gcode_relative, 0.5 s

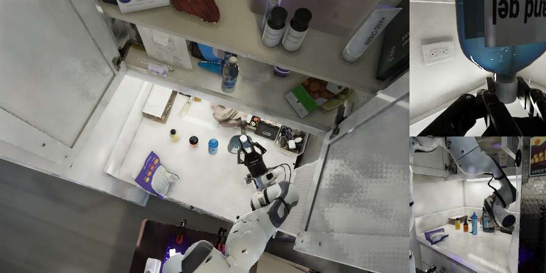R 601 -107 258, 82 56 6, -56 83 -4, 30. Camera 224 -11 1433, 29 6 -95, 19 -98 0

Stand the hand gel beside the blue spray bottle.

G91 G1 X-0.1 Y-0.3 Z-11.0 A-0.2 B0.1 C0.0 S0.0
